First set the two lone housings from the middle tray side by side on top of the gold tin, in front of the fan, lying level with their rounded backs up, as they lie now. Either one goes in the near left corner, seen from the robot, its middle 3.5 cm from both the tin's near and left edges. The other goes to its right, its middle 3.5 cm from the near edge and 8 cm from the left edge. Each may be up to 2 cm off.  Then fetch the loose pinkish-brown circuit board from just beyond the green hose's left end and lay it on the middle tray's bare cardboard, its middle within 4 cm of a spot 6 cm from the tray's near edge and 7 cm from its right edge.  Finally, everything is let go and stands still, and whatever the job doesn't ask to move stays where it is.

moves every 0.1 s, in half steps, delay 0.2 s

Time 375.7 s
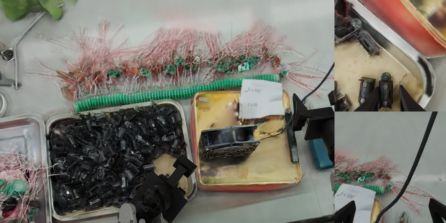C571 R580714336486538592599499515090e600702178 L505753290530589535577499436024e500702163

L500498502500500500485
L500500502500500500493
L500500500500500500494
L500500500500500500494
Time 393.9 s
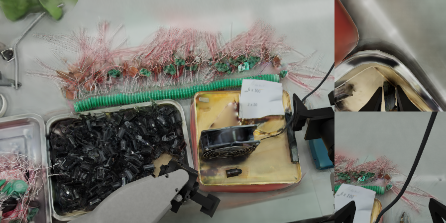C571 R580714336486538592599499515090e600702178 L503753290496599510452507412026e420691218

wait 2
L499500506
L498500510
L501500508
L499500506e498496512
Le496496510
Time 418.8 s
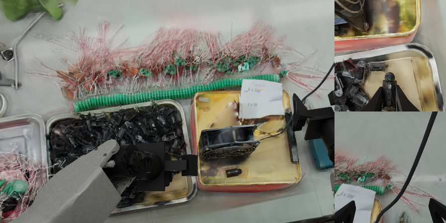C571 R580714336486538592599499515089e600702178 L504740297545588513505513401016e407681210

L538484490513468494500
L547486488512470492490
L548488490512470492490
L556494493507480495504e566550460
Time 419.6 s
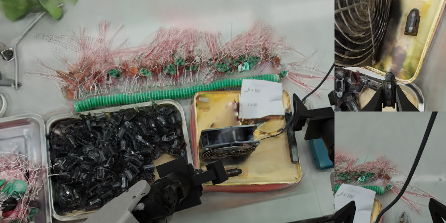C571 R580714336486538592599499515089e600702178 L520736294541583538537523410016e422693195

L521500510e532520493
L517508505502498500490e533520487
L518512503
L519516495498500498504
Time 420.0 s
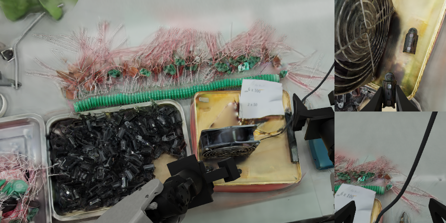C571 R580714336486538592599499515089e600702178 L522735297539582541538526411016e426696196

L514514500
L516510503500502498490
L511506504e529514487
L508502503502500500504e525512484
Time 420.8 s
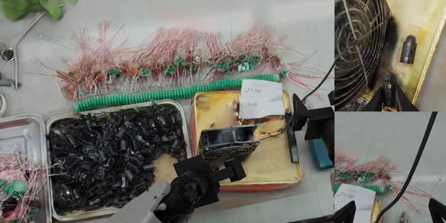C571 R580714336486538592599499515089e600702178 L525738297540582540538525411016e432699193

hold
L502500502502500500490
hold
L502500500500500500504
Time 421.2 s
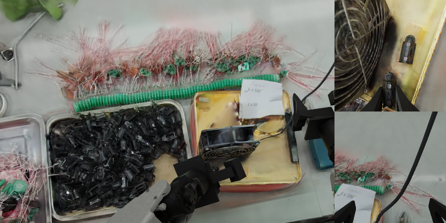C571 R580714336486538592599499515089e600702178 L525738297540582540538525411016e432699193

hold
L500500500500500500490
hold
L500500500500500500514
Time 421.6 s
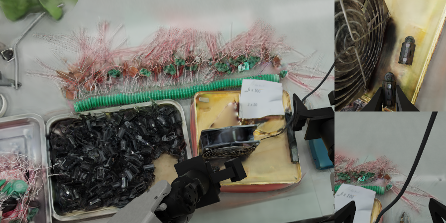C571 R580714336486538592599499515089e600702178 L526738297540582540538525411016e432699193

L500500502500500500514
L500500502500500500511
hold
hold
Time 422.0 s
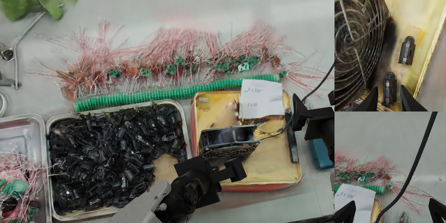C571 R580714336486538592599499515089e600702178 L525738297540582540538525411028e432699193

hold
L478474496
L457450493
L432458496
L419484500e459470469
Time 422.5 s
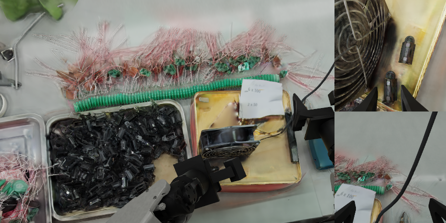C571 R580714336486538592599499515089e600702178 L523734296541582540538525411028e430697192

L419502496e466472462
L453508488
L462508500494502501500
L450502520494500501500
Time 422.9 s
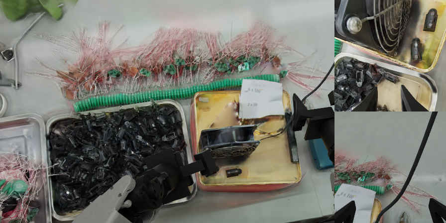C571 R580714336486538592599499515089e600702178 L508731298539582541539526412028e423693189

L433500537495498503500e484492511
L446500531e493496507
L458504529496498501500
L460506532492498499500
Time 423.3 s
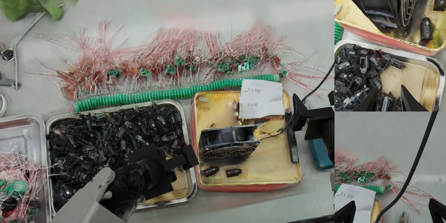C571 R580714336486538592599499515089e600702178 L497731303538584538539523411028e420691190

L443502549494496501500
L454496543
L457496537497498504500
L451502538493500503500e497500528
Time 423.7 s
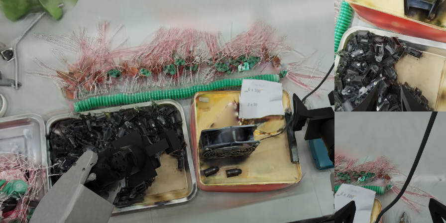C571 R580714336486538592599499515089e600702178 L490732310537586536541520411028e419691194

L442506545492498501500e496500534
L455502539
L463496538498498502500
L457498539494500501500
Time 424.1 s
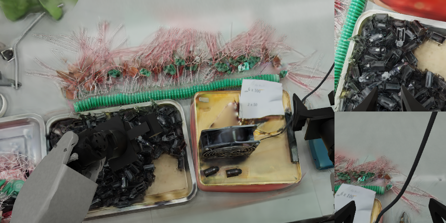C571 R580714336486538592599499515089e600702178 L480733317535588533543516411028e417690200

L441504547491498503500
L455496539e500500526
L455494537498498502500e502500525
L452500541496496501500
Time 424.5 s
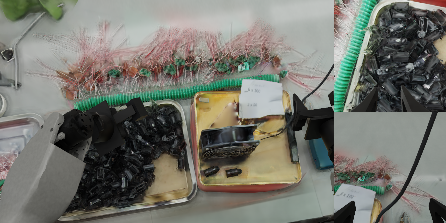C571 R580714336486538592599499515089e600702178 L470733325534589530543513411028e416689207

L450510542492496501500
L464500534
L460490542498498500500
L454496543494500501500
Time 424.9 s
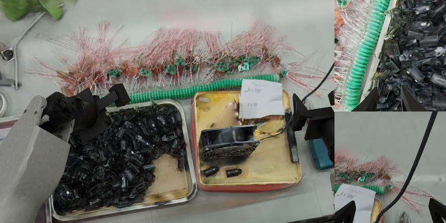C571 R580714336486538592599499515089e600702178 L462734332532591526545510411028e415688213

L441504549491498503500
L457494539
L459492540498496502500
L454498543496498501500
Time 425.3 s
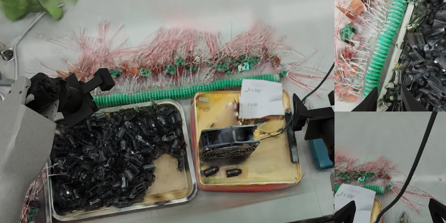C571 R580714336486538592599499515089e600702178 L454735339531592523547506412028e414686220

L443506549494496501500
L459498536
L461492538498498502500
L461498538496500501500
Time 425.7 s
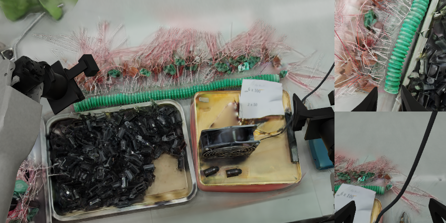C571 R580714336486538592599499515089e600702178 L445736346530593520549503413028e414684227

L457504539494498501500
L464498534496498501500
L475494526
L487506514497500506500
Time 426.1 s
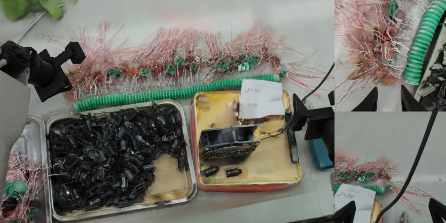C571 R580714336486538592599499515089e600702178 L437737352530594517549500413028e415682233

L493516507494500509500
L497520504494500509500
L497514506495500507500
L495512505495500507500
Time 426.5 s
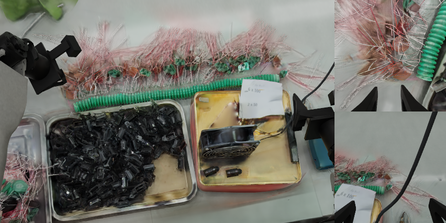C571 R580714336486538592599499515089e600702178 L435739354525596515549501413028e415681238

L492508509497498508500
L495506507497498508500
L495506505497500506500
L498504502
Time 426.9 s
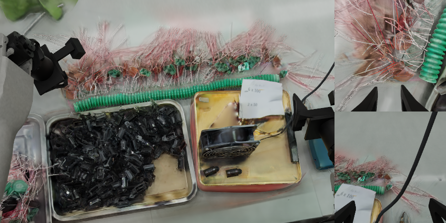C571 R580714336486538592599499515089e600702178 L434742354520597512550500413028e416681240

hold
hold
hold
L504502501500500500472
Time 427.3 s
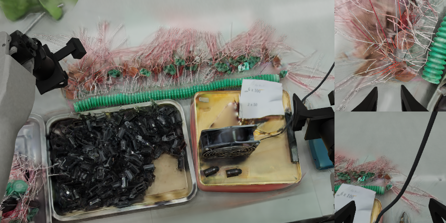C571 R580714336486538592599499515089e600702178 L434743355519597511549500413028e417681240

L508506501500500500472
L510508502500500500486
L512510500
L512512500
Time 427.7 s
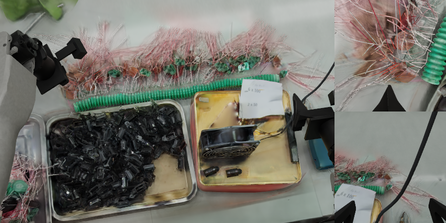C571 R580714336486538592599499515089e600702178 L435743355519597511549500413000e417681241

L510510500
L508512499
L508514501
L506514501
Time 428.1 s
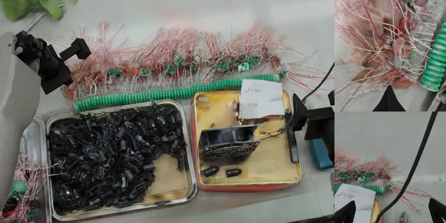C571 R580714336486538592599499515089e600702178 L437744355520597511549500413000e418682241

L504514501
L502514500
L500516498
L502518498
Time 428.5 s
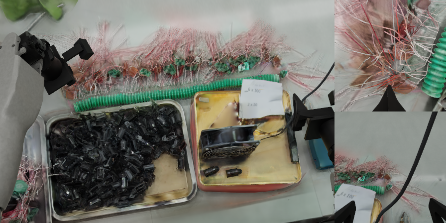C571 R580714336486538592599499515089e600702178 L438746356519597511550500413000e419683242

L502520498
L502518498
L502516498
L500518498
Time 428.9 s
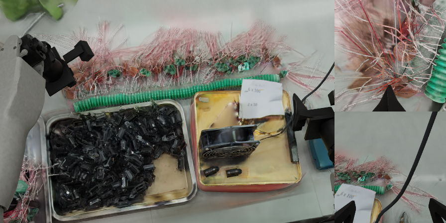C571 R580714336486538592599499515089e600702178 L438749356519597511550500413000e420683242

L500516498
L502514498
L502512498
L502512500
